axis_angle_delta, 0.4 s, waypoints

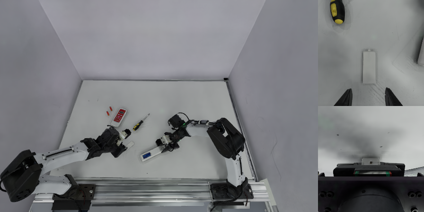R 226 -46 17, -34 69 -64, -90 -44 0, 35. L 225 175 58, 35 -37 -86, -71 -70 1, 45. Camera -116 -25 964, 56 -1 -83, -1 -100 0

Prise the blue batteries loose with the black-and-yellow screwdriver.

right position: -0.2 0.2 -0.4; rotation: -0.77 -0.63 0.15 1.2; gripper: 0.0
left position: 5.1 -2.6 2.3; rotation: -0.68 -0.73 0.13 14.6; gripper: 4.5
